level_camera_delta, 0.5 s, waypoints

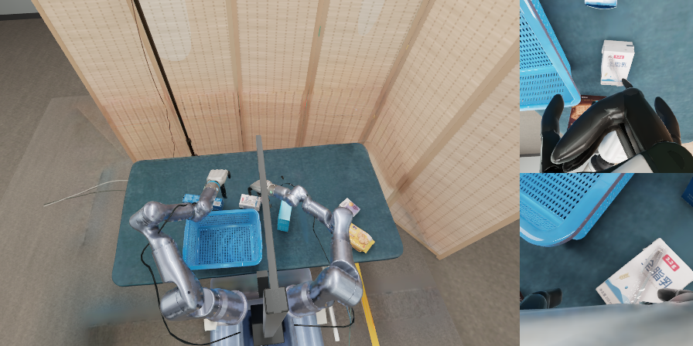R -22 1194 641, -30 86 -42, -65 13 74, 91, tips -25 76 134, -33 152 135, -35 78 86, -46 79 69, -62 78 62. L -165 1083 650, 50 87 -5, 9 0 100, 99, tips 27 72 135, 37 157 132, 37 79 83, 48 81 66, 63 81 57. Camera 1277, -1 83 56, 100 1 0

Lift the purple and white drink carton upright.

R506471501499501499501t500500500i500500500 L501502501500500500501t500500500
